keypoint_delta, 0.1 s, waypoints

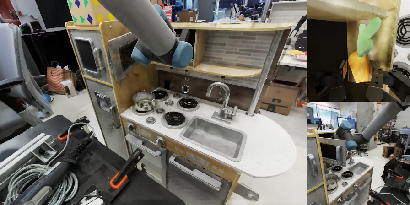R 116 223 763, 42 67 61, -37 74 -56, 44. Camera 571, -3 54 84, 100 5 0

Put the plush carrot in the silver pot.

R500503504500497503498504497
